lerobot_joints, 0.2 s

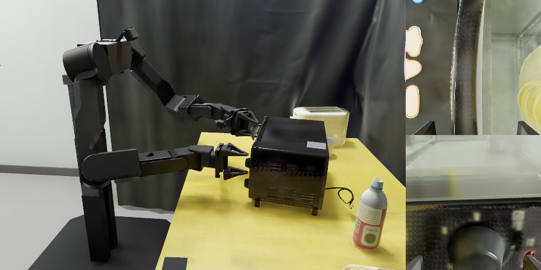R joints -16 32 29 -91 54 -1 36, 537 -293 139, 98 -19 1, -1 -3 100, 61. L joints 41 -7 -48 77 -52 -16 -1, 574 -97 192, 70 -71 -8, -11 1 -99, 50. Camera 504 -1269 589, -10 93 -34, 99 10 0
{"right_j1.pos": -15.5, "right_j2.pos": 32.1, "right_j3.pos": 28.9, "right_j4.pos": -90.9, "right_j5.pos": 53.6, "right_j6.pos": -1.3, "right_j7.pos": 35.8, "right_grip.pos": 61, "left_j1.pos": 41.0, "left_j2.pos": -7.4, "left_j3.pos": -48.3, "left_j4.pos": 77.4, "left_j5.pos": -51.6, "left_j6.pos": -15.8, "left_j7.pos": -1.1, "left_grip.pos": 50}

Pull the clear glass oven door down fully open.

{"right_j1.pos": -11.4, "right_j2.pos": 33.6, "right_j3.pos": 29.1, "right_j4.pos": -96.6, "right_j5.pos": 54.1, "right_j6.pos": -1.2, "right_j7.pos": 38.0, "right_grip.pos": 65, "left_j1.pos": 41.0, "left_j2.pos": -7.4, "left_j3.pos": -48.3, "left_j4.pos": 77.4, "left_j5.pos": -51.6, "left_j6.pos": -15.8, "left_j7.pos": -1.1, "left_grip.pos": 47}
